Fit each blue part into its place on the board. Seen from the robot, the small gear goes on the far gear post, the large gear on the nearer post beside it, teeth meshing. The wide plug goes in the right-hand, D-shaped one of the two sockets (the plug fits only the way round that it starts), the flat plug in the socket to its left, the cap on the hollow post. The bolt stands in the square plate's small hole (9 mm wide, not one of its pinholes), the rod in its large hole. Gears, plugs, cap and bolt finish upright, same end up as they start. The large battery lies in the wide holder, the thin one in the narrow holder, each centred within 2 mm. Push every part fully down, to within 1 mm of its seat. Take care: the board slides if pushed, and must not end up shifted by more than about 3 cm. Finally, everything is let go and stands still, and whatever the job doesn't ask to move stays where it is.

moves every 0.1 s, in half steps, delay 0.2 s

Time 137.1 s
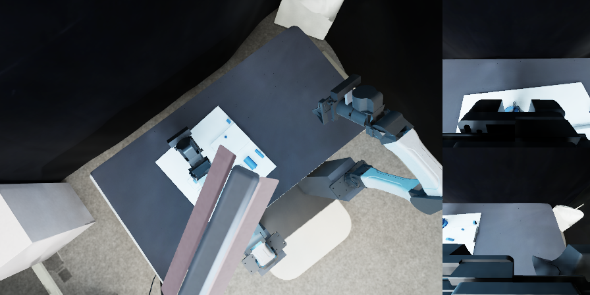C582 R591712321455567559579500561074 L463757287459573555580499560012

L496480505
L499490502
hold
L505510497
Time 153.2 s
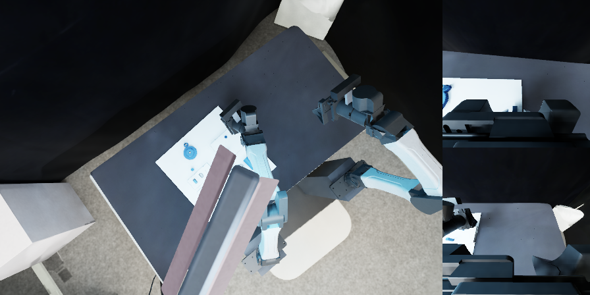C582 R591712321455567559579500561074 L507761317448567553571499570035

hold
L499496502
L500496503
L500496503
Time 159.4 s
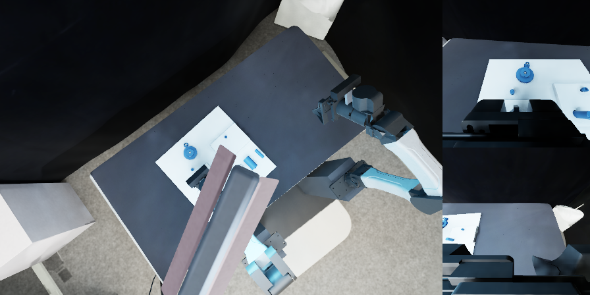C582 R591712321455567559579500561074 L478759256449565555573499569009

L498504503
L498504503
L496506505
L496508505
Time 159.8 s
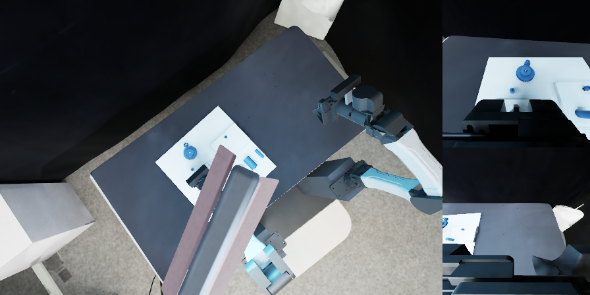C582 R591712321455567559579500561074 L478761255449566555573499569009

L498510503497500498491
L499512502495500496491
L500514500494500495491
L499514502494498495491
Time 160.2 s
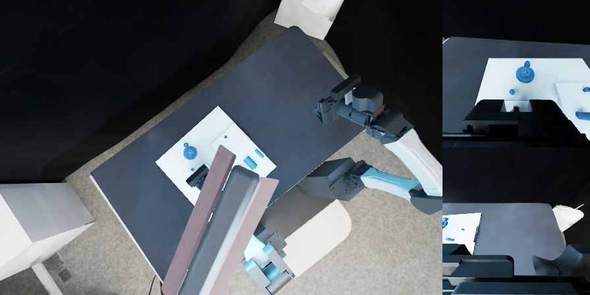C582 R591712321455567559579500561074 L477761256449566555573499569009

L498514503494498495491
L496512505494498495491
L496504505
L495500506
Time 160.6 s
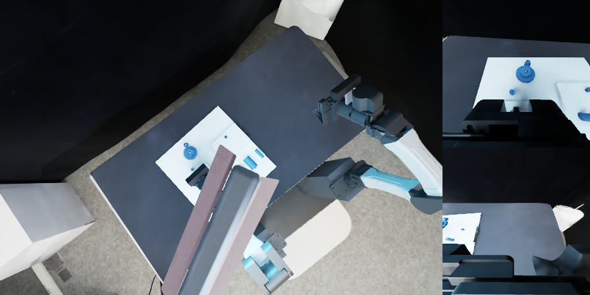C582 R591712321455567559579500561074 L477762256449566555573499569009

L498496503
L499496502
hold
hold
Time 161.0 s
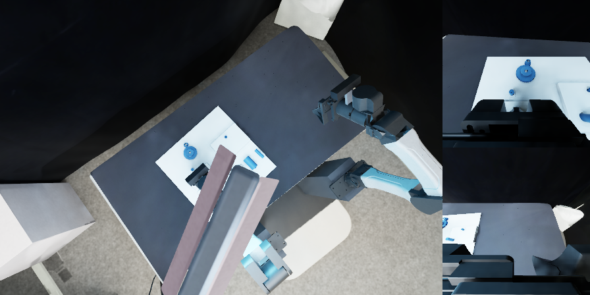C582 R591712321455567559579500561074 L477763257449567555573499569009

L500496500
hold
hold
hold
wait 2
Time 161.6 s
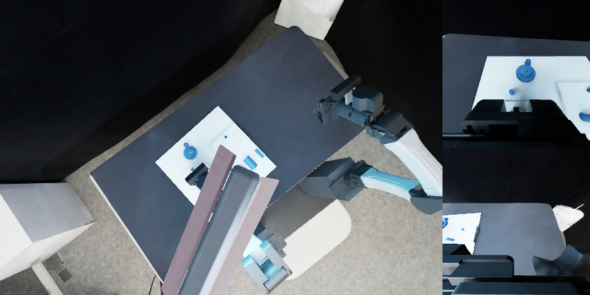C582 R591712321455567559579500561074 L477763257450568554573500569009

hold
hold
hold
L499498502502500501514
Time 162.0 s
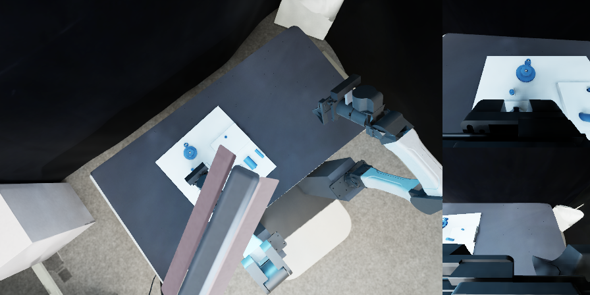C582 R591712321455567559579500561074 L477763256450568553573500569009

L498498499502500501513
L498498499502500501512
L500496500
L500480500
L500466500
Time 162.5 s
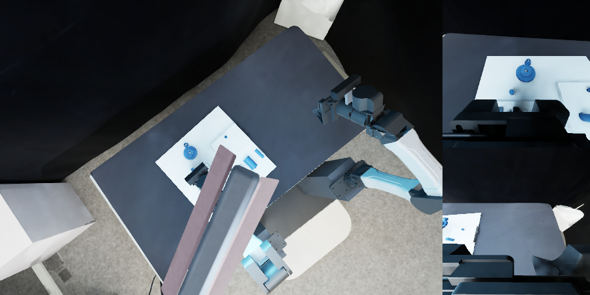C582 R591712321455567559579500561074 L477763256450568553573500569021

L500440500502502501510
L499412504503506502510
L503396510505510504505
L509392515506514505500
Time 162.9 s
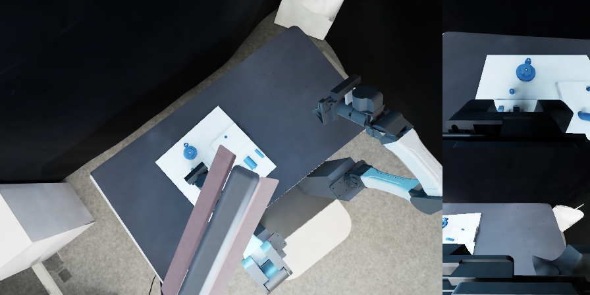C582 R591712321455567559579500561074 L477761256451570552573500569030

L530418533503520502500
L550446552500524500500
L577472583497532498500
L591486607497538498500
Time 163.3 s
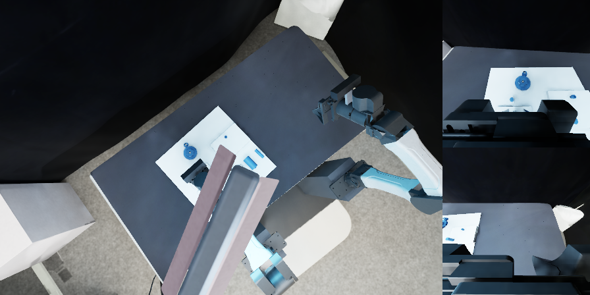C582 R591712321455567559579500561074 L476747260451567556575500567032

L588500615496540499500
L583512608494538498500
L572512592496532499500
L566506588498530499500
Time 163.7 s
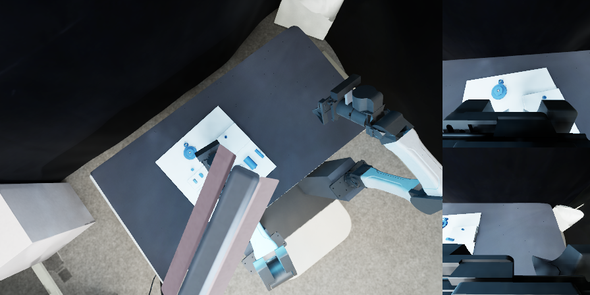C582 R591712321455567559579500561074 L491744281463567564587500550032

L557508573498526499500
L551512565498522499500
L539530541497518500500
L530544523497516500500
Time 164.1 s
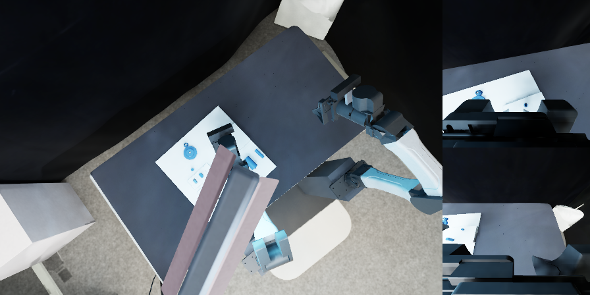C582 R591712321455567559579500561074 L499745293470567568592500540032

L520550510497512500500
L513548510502510501500
L511540509504508501500
L513536506504508501500
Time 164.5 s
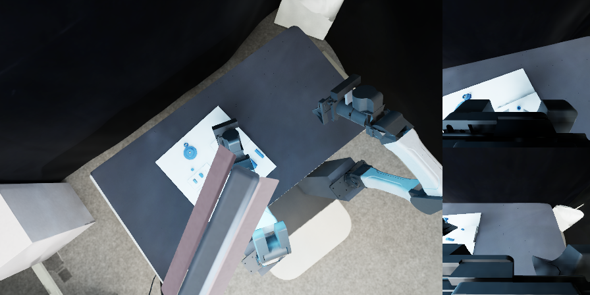C582 R591712321455567559579500561074 L502750297474569567593500536032

L512526507504508501500
L512518507504508501500
L511514506504508501500
L510514503502508501500
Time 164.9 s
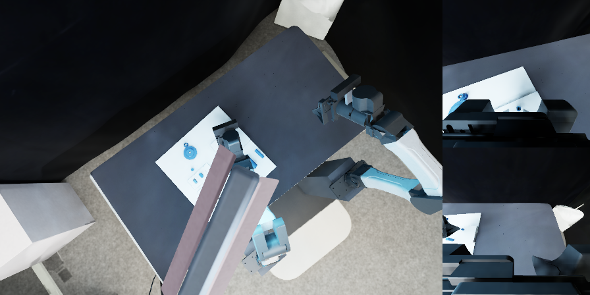C582 R591712321455567559579500561074 L503753297474569568593500536032

L512516501502508501500
L512516501502508501500
L512516501500508500500
L508510503
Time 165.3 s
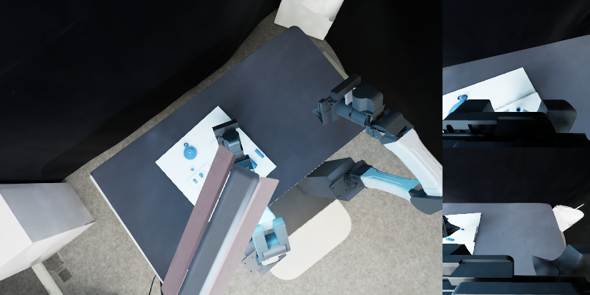C582 R591712321455567559579500561074 L503753297474568568594500535032

L502502504
hold
hold
hold
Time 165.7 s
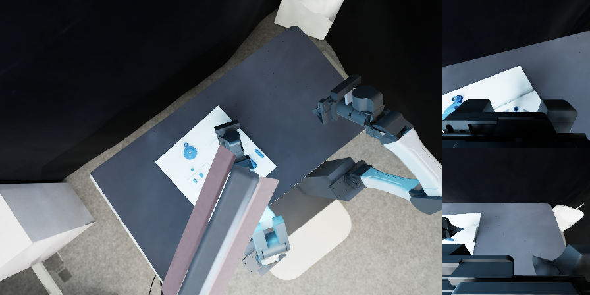C582 R591712321455567559579500561074 L504755298476568569595500532032

hold
L499508502
L495518506498498499500
L495524506496498499500
L496526505494498498500
L496516505
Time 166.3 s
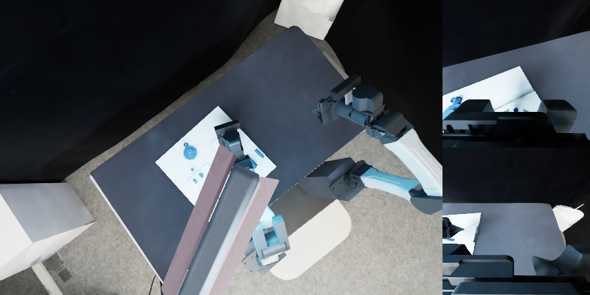C582 R591712321455567559579500561074 L504758298477569569595500532032

L497504508
L495496509500498500500
L495496509
L495496509
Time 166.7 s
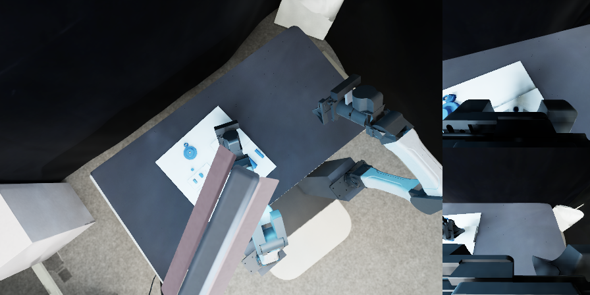C582 R591712321455567559579500561074 L504761298477571567595500532032

L495492509
L494492511
L494492511
L495492509
L494490511
L495492509
L497492508
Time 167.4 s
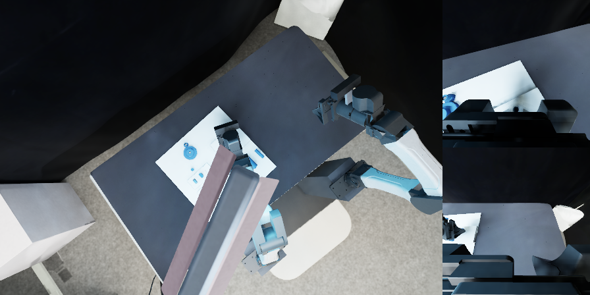C582 R591712321455567559579500561074 L504762298477571566595500532032

L498492503
L499492502
L498494499
hold
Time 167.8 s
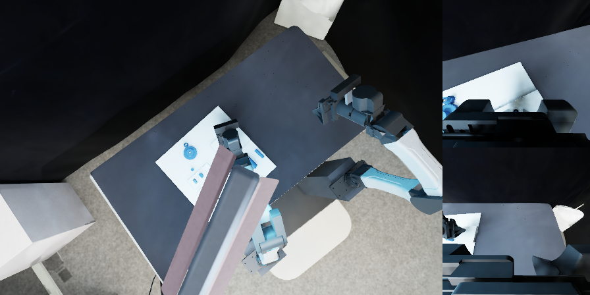C582 R591712321455567559579500561074 L504761299477571567595500532032

hold
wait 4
L500500497498500499468
L500500497500500500468
L500498500500500500483
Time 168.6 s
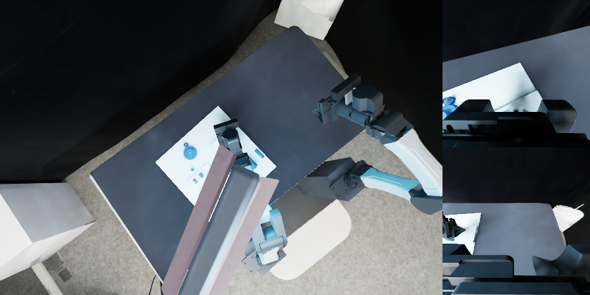C582 R591712321455567559579500561074 L504761299477571567595500532024

L500498500500500500491
L500498500500500500491
L500498500500500500491
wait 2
L500486500
L500476500
L500454500
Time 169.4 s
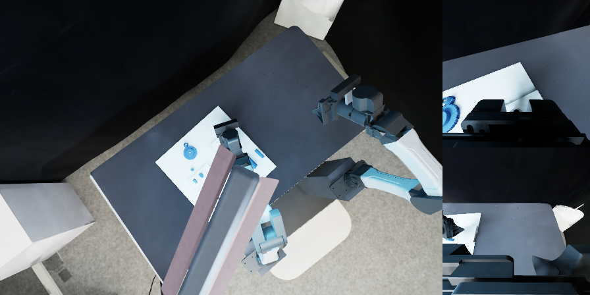C582 R591712321455567559579500561074 L504761299477571567595500532009

L500436497503498500491
L499408489503496500491
L498382480506492502491
L496380463506490502491
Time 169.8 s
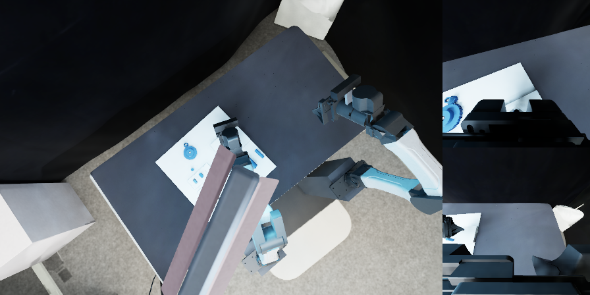C582 R591712321455567559579500561074 L504758299478573565595500533009

L490392449508488503491
L487430423505486504491
L480468403500484503491
L477502380496482502491
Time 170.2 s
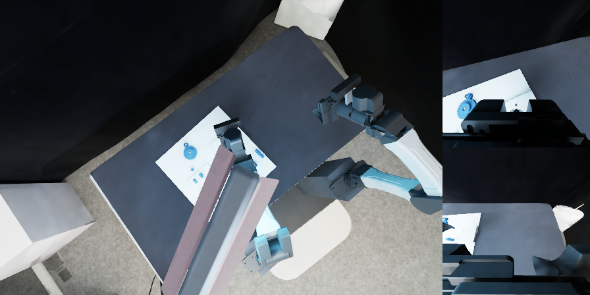C582 R591712321455567559579500561074 L505741295476570568594499535009

L476514379496480502491
L476510385500480503491
L476496392503480505491
L474488398508482506491
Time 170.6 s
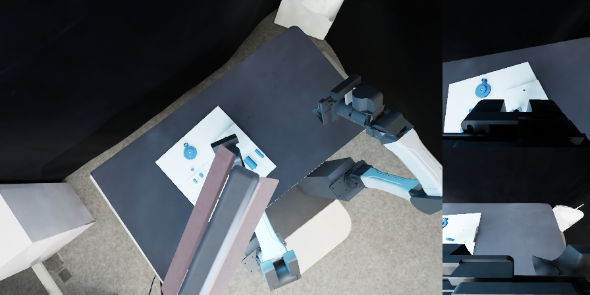C582 R591712321455567559579500561074 L503740277471571564591499542009

L474488401509482507491
L474494403509484507491
L478500409508486506491
L481510427505490507491
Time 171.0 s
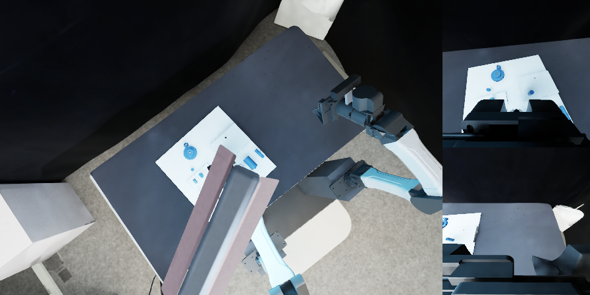C582 R591712321455567559579500561074 L500739260465571561586499551009

L486520440505494507491
L490540464503498505491
L492556481506500505491
L490558500508500506491
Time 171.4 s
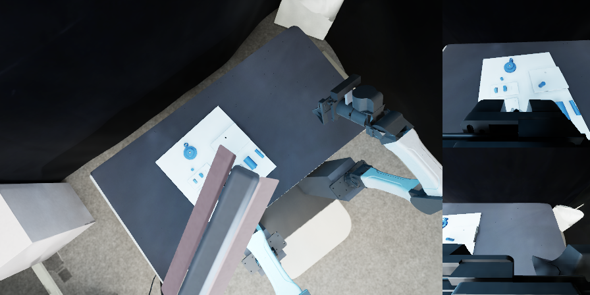C582 R591712321455567559579500561074 L497742246458570558581500559009

L488556506509502507491
L483548512509502507491
L483544512509502507491
L487534510508502506491
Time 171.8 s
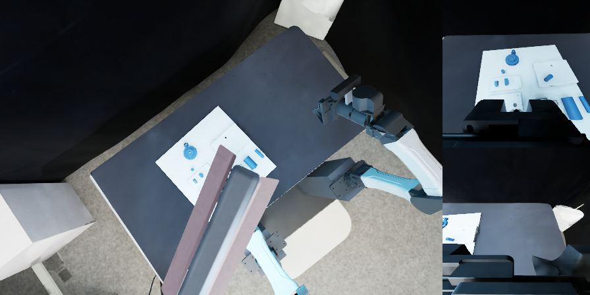C582 R591712321455567559579500561074 L497751244458570557580500560009

L490526510508504506491
L491518508508504506491
L492514507506504505491
L495512503503504505491
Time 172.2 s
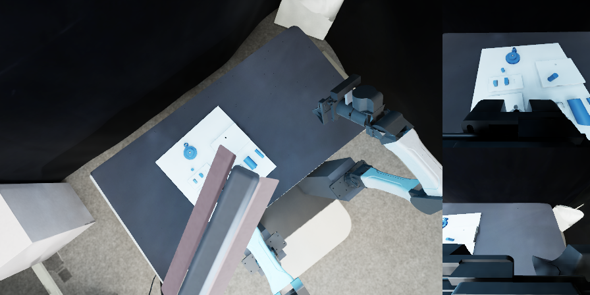C582 R591712321455567559579500561074 L496754244457569558580499560009

L496512502502504504491
L497514500
L497514500
L498512499
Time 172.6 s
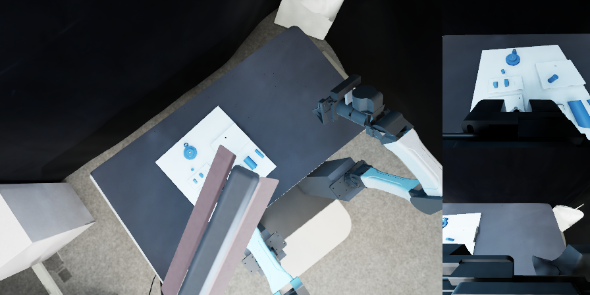C582 R591712321455567559579500561074 L496754245456568559580500560009

L497506500
hold
L499498504
hold
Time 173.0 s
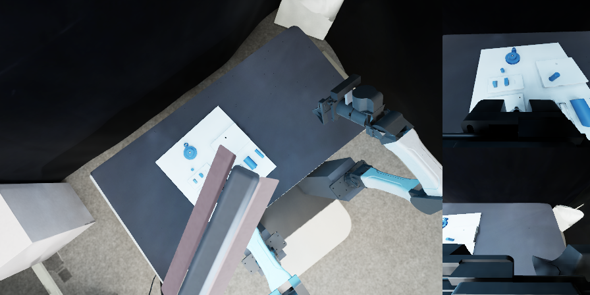C582 R591712321455567559579500561074 L495756245456567560581500559009

hold
L502504497
L502504497
hold
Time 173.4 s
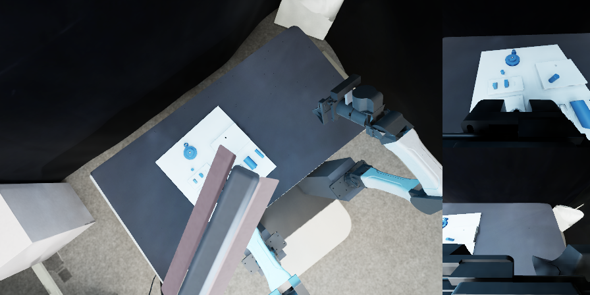C582 R591712321455567559579500561074 L495756245456567560581500559009

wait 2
L502502497500498497491
L504504498
L504508498
L502512497498498496491
L501514498
L500512500498498496491
L499508502
L498506503500498497491
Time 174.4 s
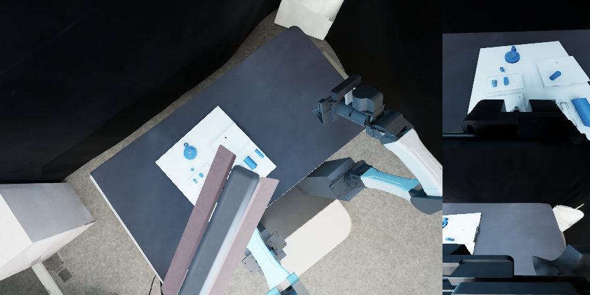C582 R591712321455567559579500561074 L496758244457569559581500559009

L498504503
L498506503498498496491
L499510502
L499512502495498496491
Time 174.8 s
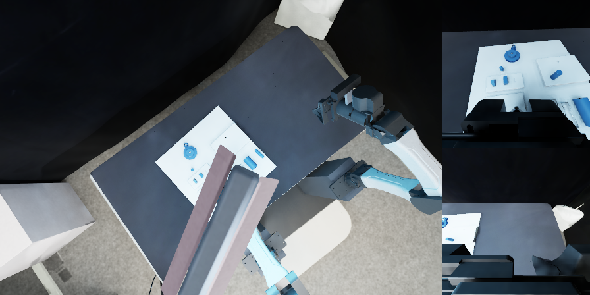C582 R591712321455567559579500561074 L496759245458569559581500558009

L500514500494498495491
L501516498492498494491
L502518497492498494491
L502518497491498493491
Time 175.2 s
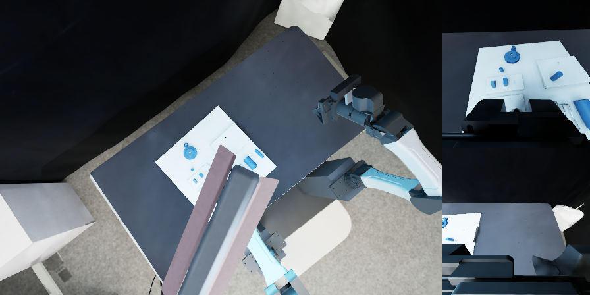C582 R591712321455567559579500561074 L495759245457568559581500558009

L502518497491498493491
L501510498492498494491
L499500502494498495491
L498500503495498493491
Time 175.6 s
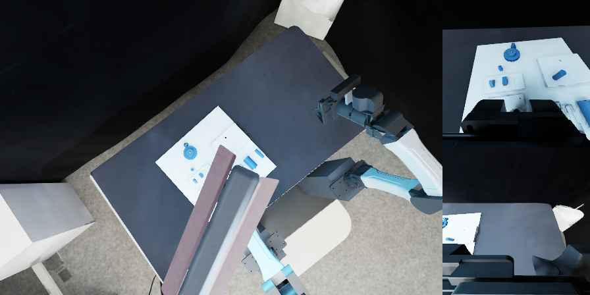C582 R591712321455567559579500561074 L495761246458570558581500558009

L500500500495498496491
L501500498
hold
hold
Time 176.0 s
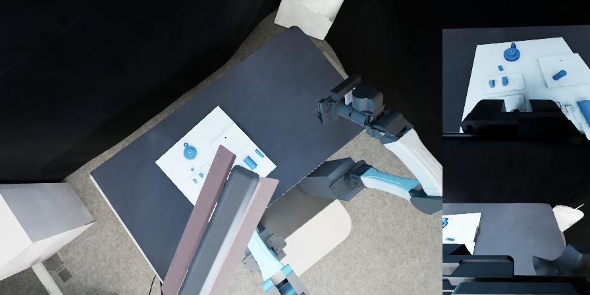C582 R591712321455567559579500561074 L495761246458570557581500558009

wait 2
L501500498497498498514
L500500500498498496513
L501500498498498496512
L498492503
L495470506
L494454508
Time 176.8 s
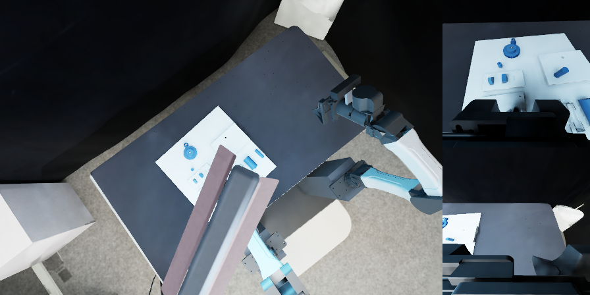C582 R591712321455567559579500561074 L496763245460573555581500559022

L495430506505504504514
L496408505506506505514
L501400511508510506507
L506406518508514506500
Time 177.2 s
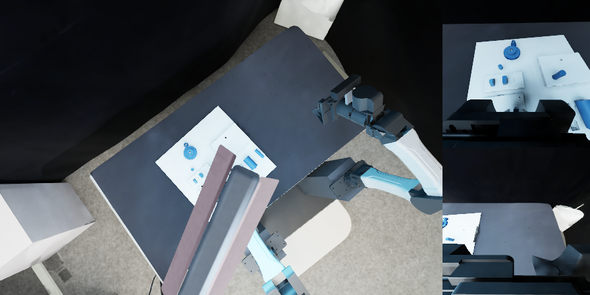C582 R591712321455567559579500561074 L495758246461574555581499559033

L519434543506518505500
L534458567505524504500
L545478599506530505500
L545494617508530506500
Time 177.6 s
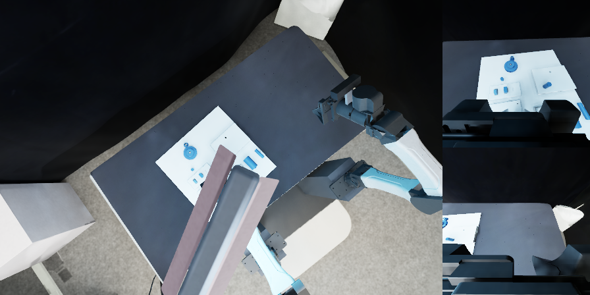C582 R591712321455567559579500561074 L496744252461570561584499554036

L538500614508526506500
L528492613514522508500
L515488601518516509500
L508492590520512510500
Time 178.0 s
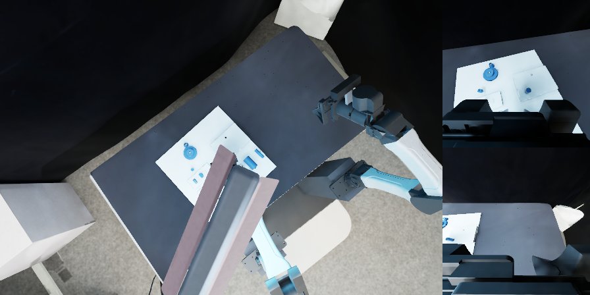C582 R591712321455567559579500561074 L504746266471572563591499542036

L505504565518508509500
L503514545517504508500
L500510533517502508500
L499510524515502507500
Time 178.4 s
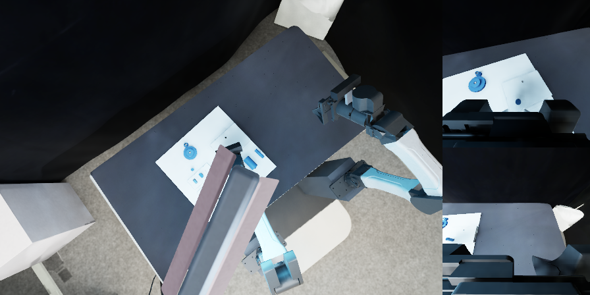C582 R591712321455567559579500561074 L507749275475570567593499536036

L500514516509500505500
L501514508506500505500
L501512506505500504500
L499508504505500504500
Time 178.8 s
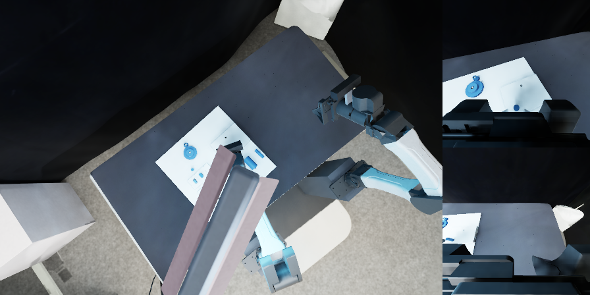C582 R591712321455567559579500561074 L507750279474567570593499535036

L499508504505500504500
L499508504505500504500
L500508503
L499504502
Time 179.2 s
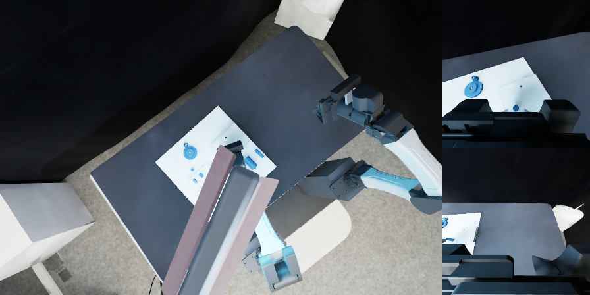C582 R591712321455567559579500561074 L507750279474566570594499535036

L498500503
L498498503
hold
hold
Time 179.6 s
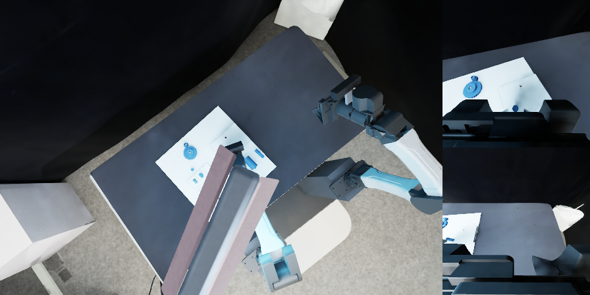C582 R591712321455567559579500561074 L507751279474565571594499535036

L500504497
L500504497
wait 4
L497510500497500498500
L493522502494498498500
L492530504492498497500
